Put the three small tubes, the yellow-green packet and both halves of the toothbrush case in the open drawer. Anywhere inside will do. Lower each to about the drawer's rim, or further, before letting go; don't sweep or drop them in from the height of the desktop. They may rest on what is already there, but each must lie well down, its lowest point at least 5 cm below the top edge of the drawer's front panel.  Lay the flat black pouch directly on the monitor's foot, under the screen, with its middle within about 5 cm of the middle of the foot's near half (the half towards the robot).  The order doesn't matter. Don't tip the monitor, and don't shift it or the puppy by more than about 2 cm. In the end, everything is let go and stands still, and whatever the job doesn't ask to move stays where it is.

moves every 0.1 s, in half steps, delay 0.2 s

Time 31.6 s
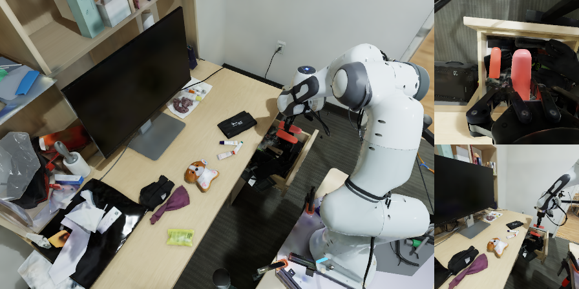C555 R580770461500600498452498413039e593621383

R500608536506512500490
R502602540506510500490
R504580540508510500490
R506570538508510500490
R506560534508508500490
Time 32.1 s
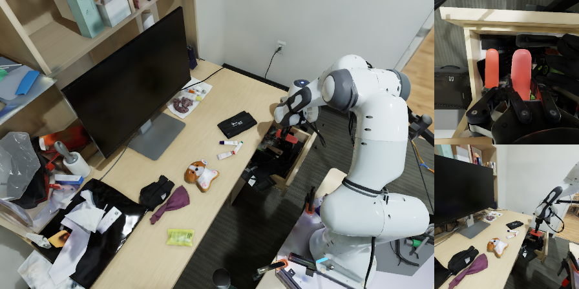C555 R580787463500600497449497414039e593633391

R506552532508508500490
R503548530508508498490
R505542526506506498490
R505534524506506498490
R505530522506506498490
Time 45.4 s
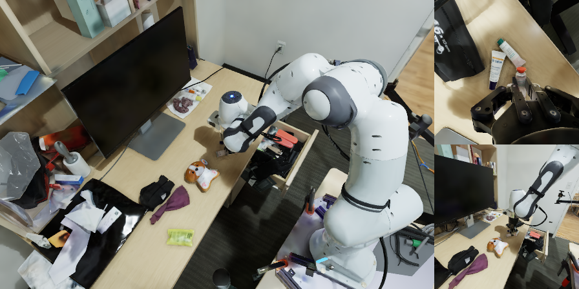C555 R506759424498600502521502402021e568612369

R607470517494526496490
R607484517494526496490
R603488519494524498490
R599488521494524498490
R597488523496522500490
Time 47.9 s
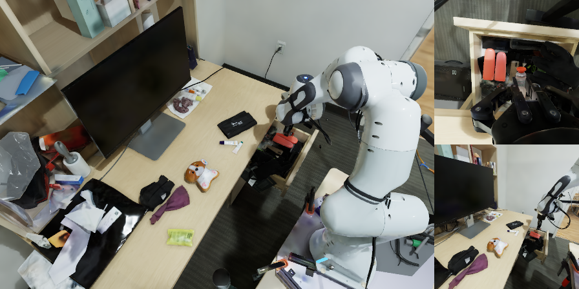C555 R578773456501600501452501412020e590620382

R483598517498514502490
R487570515500510502490
R487564517500510502490
R489556517500508502490
R489554515500508502490
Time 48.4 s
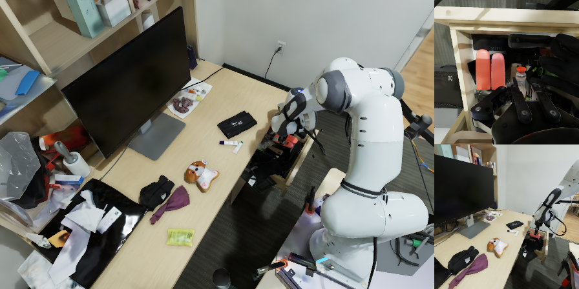C555 R576789456501600501449501414020e588632390

R489542513500508502490
R491538510500508502490
R491532510500508502490
R491528510500508502490
R493524510500510502490
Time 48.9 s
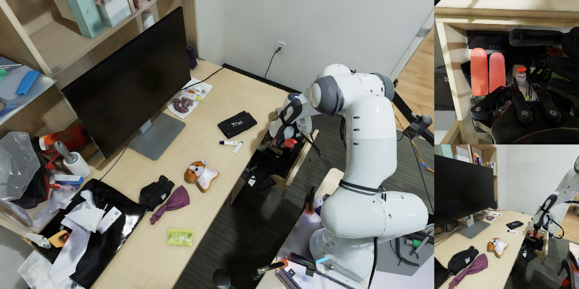C555 R576797457500600500449501414020e587639393

R492522508500510502490
R492522508500508502490
R492522506500508500490
R492518506500508500490
R492512506500508502490
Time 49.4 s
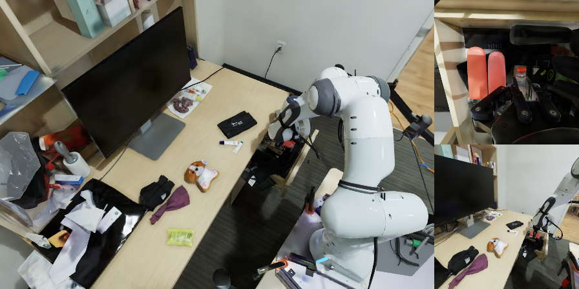C555 R575801458500600501449501414020e587642395

R492506506500508502490
R494502506500508502490
R494500506500508502490
R494500504500508502490
R496500502498508502490
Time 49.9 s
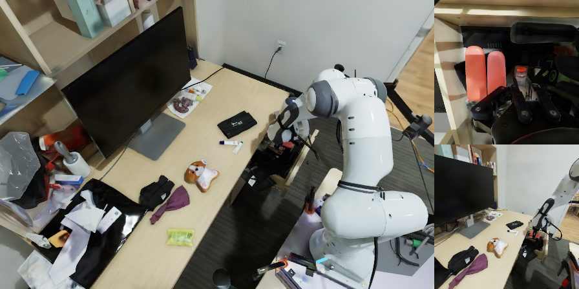C555 R575803458501600501449501414020e586644395

R496500500
R496500498
R496500498
R496500496
R498500496
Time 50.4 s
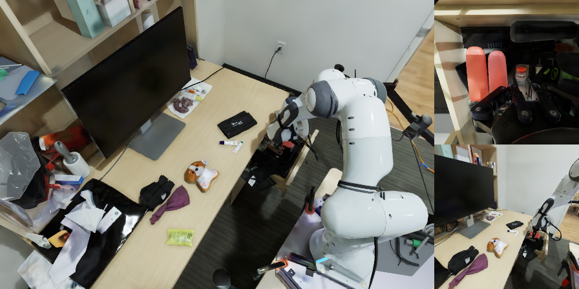C555 R575803459500600501446501416020e586645395

hold
hold
hold
hold
hold
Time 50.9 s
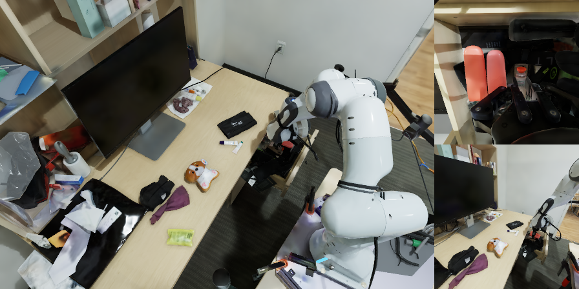C555 R574803459500600500446500416020e586645395

hold
R500498500500500500518
R500498500500500500518
R500498500500500500518
R500498500500500500511
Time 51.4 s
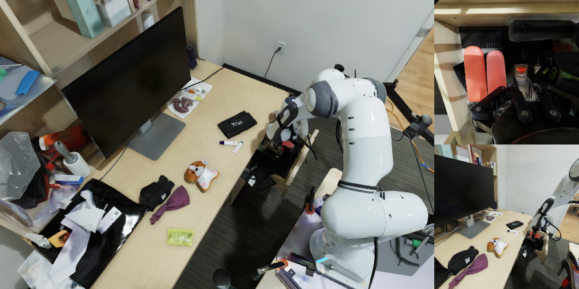C555 R574803458500600500445500416027e586645395

hold
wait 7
R504470498
R506440498
R508392494
R511354485
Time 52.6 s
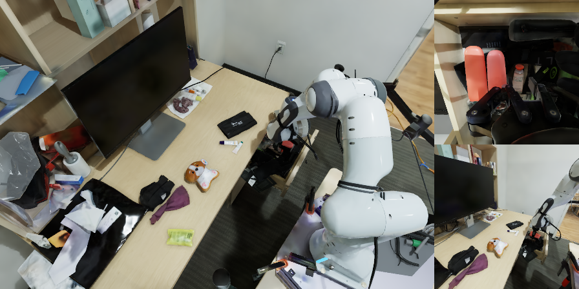C555 R574802459500600500445500416038e586641394

R513328477500492500500
R514318469500484500500
R504318462498476500500
R494324456498472498500
R470358451500472498500
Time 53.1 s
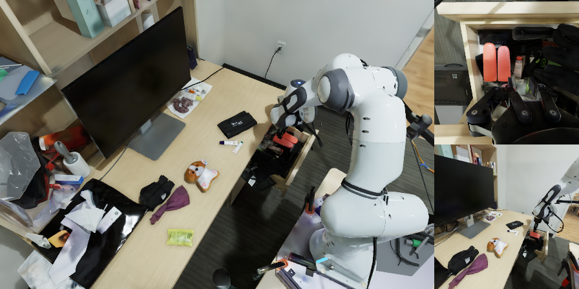C555 R575775461499600501448500415038e588625385

R447390451500474498500
R429432447500476498500
R422464452500476498500
R418486456500476498500
R416498460500478498500
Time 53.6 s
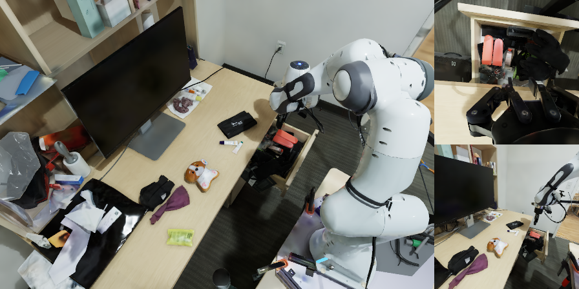C555 R564754456499600500460500408038e588610373

R416502464502478496500
R416502468502480496500
R414502470502480496500
R415502472502482496500
R415504476502482496500
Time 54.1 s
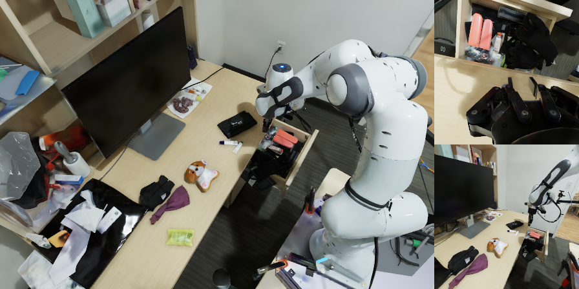C555 R548753450498600499471499404038e583609371

R413504480504484496500
R411506482504484496500
R409508484504484496500
R409512486502482496500
R407514489502482496500
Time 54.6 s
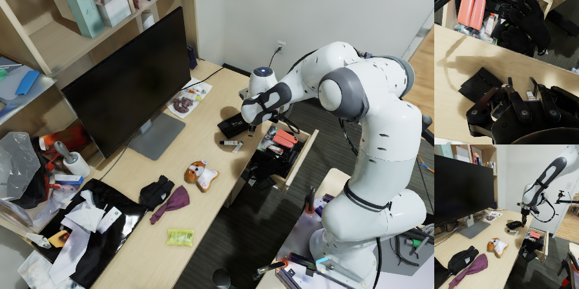C555 R529752444498600500482499402038e576610370

R407514489502482496500
R411516490502484498500
R434516497502488498500
R444516501502490498500
R454514502504492496500
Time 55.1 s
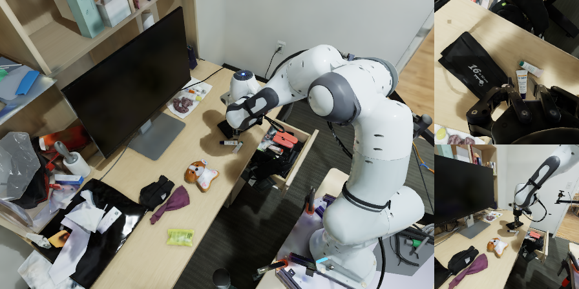C555 R512753439498600499492499400038e570612370

R456514502504492496500
R458514500504492496500
R464512502502494496500
R470512503502494498500
R474512505504496498500
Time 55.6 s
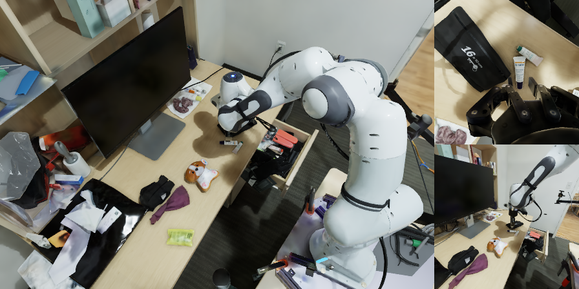C555 R505753438499600499497499400038e567613371

R476512505504496498500
R476514503504494496500
R474514501504494496500
R478512503
R484512505
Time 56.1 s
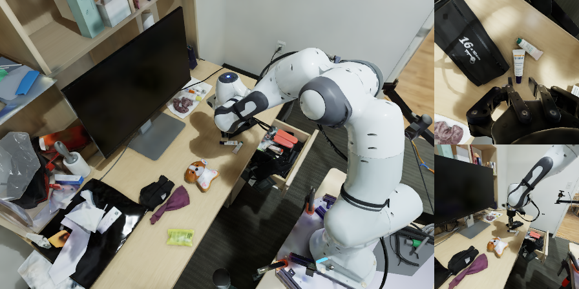C555 R501753437499600499499499400038e566614371

R490512506
R494512508
R496512508
R496510506
R496508504
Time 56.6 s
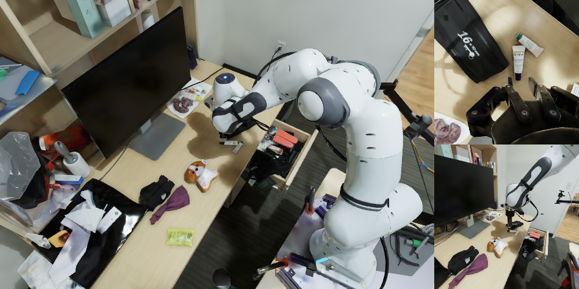C555 R500754437499600500500500400038e565615372

R498504504
hold
hold
hold
hold
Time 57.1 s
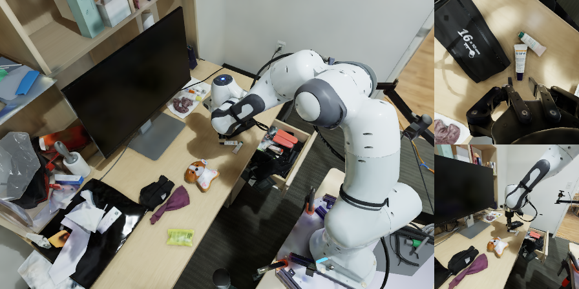C555 R499755438500600500500500400038e564616372

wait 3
R502512496500500502494
R504522494500500502494
R504532492500498502495
R504534492
R500528494
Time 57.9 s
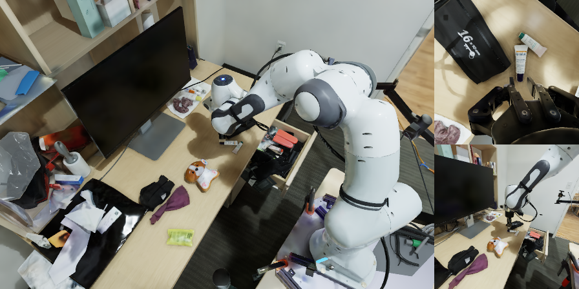C555 R500756438501600500500500400032e563617373

R498524498
R496522500
R496522500
R496520502
R494518502
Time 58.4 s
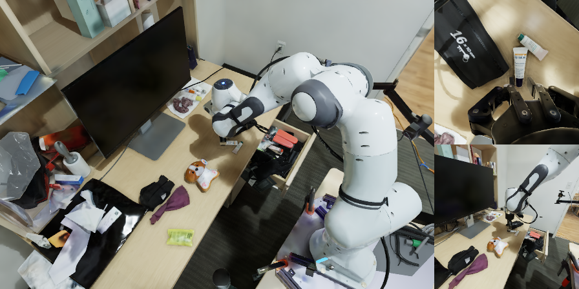C555 R501760437501600499501499400032e563619374

R494518502
R494514502
R494512504
R494508504
R494506504
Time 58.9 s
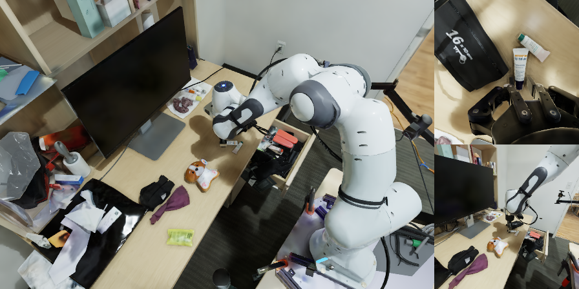C555 R501763436501600499501499400032e562620375

R492506504
R492506504
R494506502
R498504500
hold
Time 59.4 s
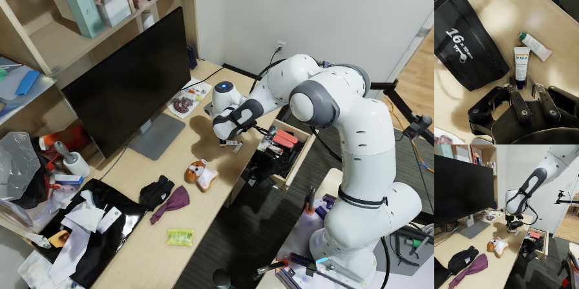C555 R500763437500600500501500400032e562620375

hold
hold
hold
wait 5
R502498500500500498468
R502500500500500498468
